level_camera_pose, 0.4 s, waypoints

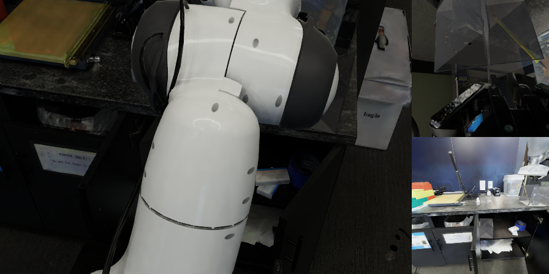R 238 644 938, 66 66 36, -40 -10 91, 20. Camera 1228, 0 71 71, 100 0 0
R560661485566566536460490591020

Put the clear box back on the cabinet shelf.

R557662481569561539454496588020
